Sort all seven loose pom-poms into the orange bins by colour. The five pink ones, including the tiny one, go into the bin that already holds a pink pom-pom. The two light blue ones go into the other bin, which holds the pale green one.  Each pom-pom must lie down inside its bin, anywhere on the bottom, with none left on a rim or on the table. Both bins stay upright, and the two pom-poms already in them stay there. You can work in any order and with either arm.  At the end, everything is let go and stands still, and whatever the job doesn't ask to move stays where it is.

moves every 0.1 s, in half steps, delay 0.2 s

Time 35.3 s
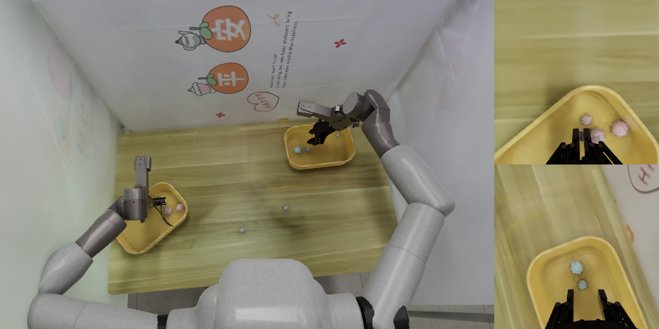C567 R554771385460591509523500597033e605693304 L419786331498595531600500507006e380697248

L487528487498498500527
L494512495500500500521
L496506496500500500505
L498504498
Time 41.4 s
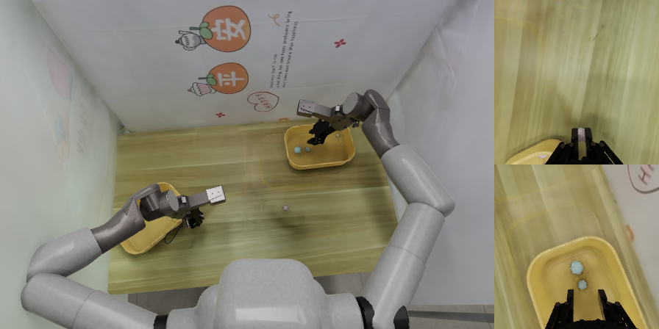C567 R554771385460591509523500597033e605693304 L457776316529596507524500403009e383685259

L359566506498530502492
L409586507498518500492
L446580501498510500492
L462564498
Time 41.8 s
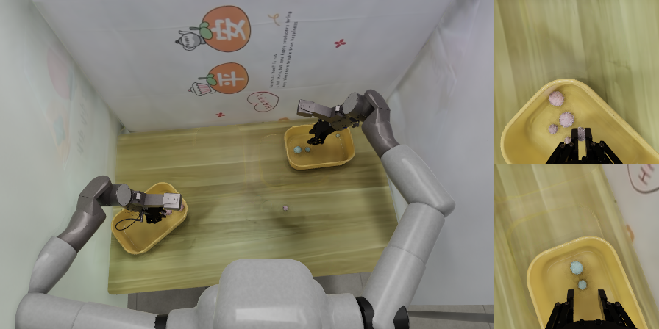C567 R554771385460591509523500597033e605693304 L428780319530596500495501400009e380685248

L480540496498500502523
L488526495498500502523
L494512497498502500518
L496506498e500510498
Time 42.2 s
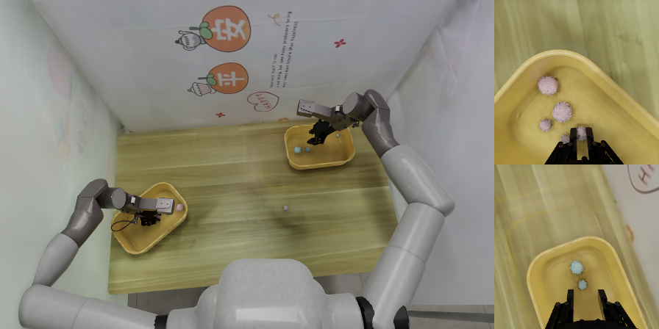C567 R554771385460591509523500597033e605693304 L421793319530595498491501400019e381687252

L498504498e498510496
hold
L496502498
L496500498
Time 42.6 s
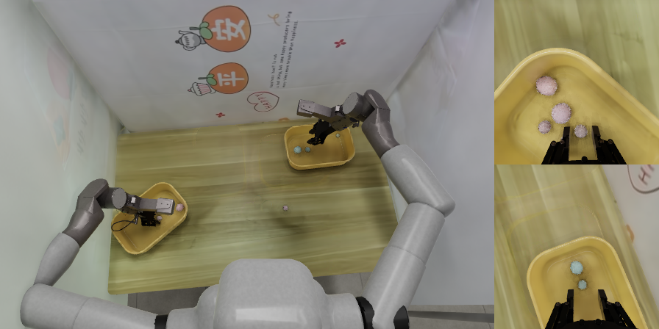C567 R554771385460591509523500597033e605693304 L420794319530595497490500400030e381688253

hold
hold
hold
hold
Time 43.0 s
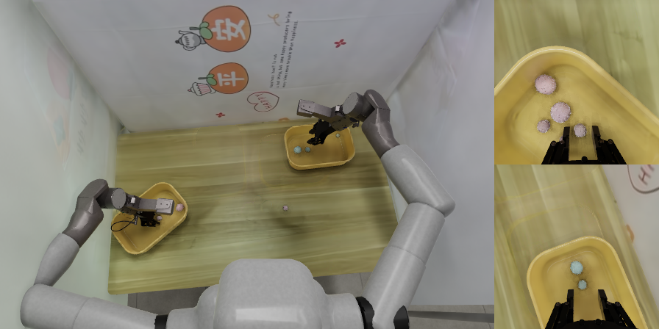C567 R554771385460591509523500597033e605693304 L420794319530595497490500400030e381688252

L502482500
L504466500500498500500
L529434507502494498500
L555410509503490494500
L593418515505490492500
L613438515505490492500
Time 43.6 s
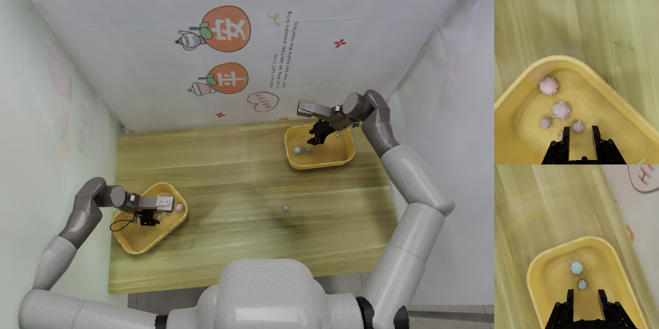C567 R554771385460591509523500597033e605693304 L423785319530595497494499400030e380687250

L630462511503490492500
L631478513503488492500
L632494509501488492500
L632502507501486492500e524526565
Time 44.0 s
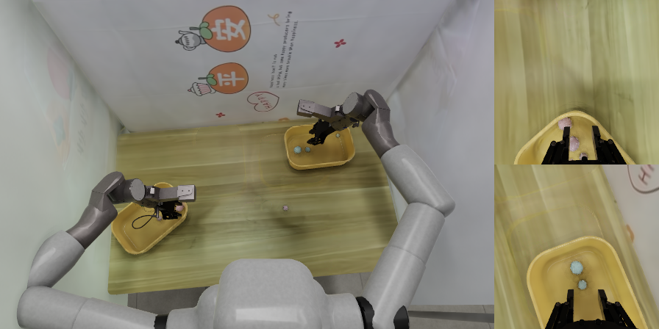C567 R554771385460591509523500597033e605693304 L446774322535594503505501400030e382686254

L632508505501486492500e529538569
L638512503501486490500
L636516505501488490500
L634516503499488490500
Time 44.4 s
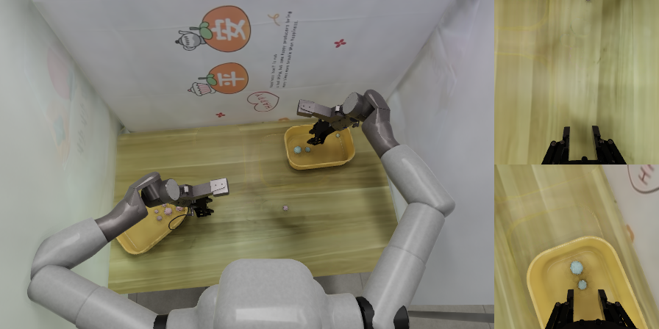C567 R554771385460591509523500597033e605693304 L472775325540591509518502402030e387690267

L632518505499488492500
L634518507501488492500
L636520505501488492500e587580561
L634522505499490492500
